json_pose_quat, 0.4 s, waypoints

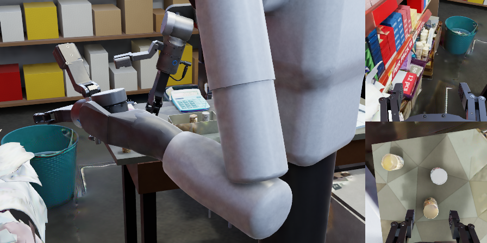R 504 -98 67, 18 25 -95, 81 -58 0, 46. L 464 215 178, 94 -16 -29, -16 -99 2, 72. Camera -447 791 569, 63 -68 -37, -73 -68 0
{"right": {"position": [0.504, -0.098, 0.067], "rotation": [0.073, -0.878, -0.452, -0.139], "gripper": 0.046}, "left": {"position": [0.464, 0.215, 0.178], "rotation": [0.057, 0.801, -0.057, 0.594], "gripper": 0.072}}

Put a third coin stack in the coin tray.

{"right": {"position": [0.506, -0.095, 0.040], "rotation": [0.072, -0.878, -0.452, -0.140]}}
